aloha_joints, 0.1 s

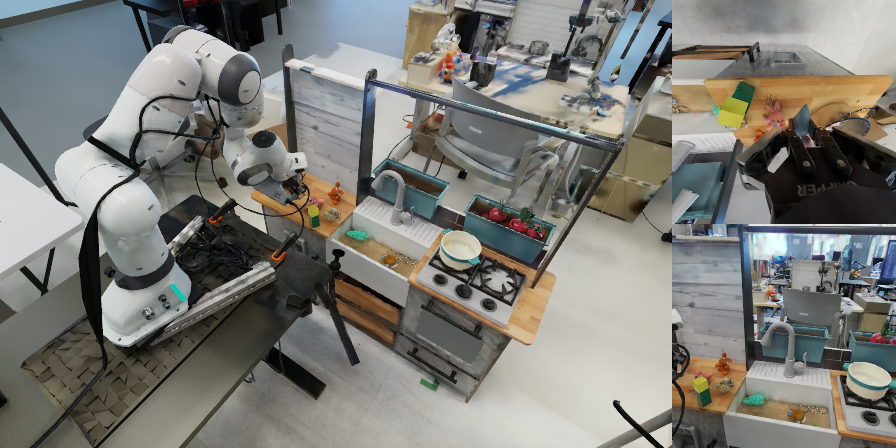R joints -3 50 15 -125 28 201 -28, 577 75 241, 38 6 -92, -5 100 4, 25. Camera -171 -677 1152, 56 42 -71, 60 -80 0
[-0.059, 0.878, 0.267, -2.182, 0.497, 3.506, -0.482, 0.30]

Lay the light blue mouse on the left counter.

[-0.047, 0.980, 0.277, -2.116, 0.494, 3.570, -0.462, 0.00]
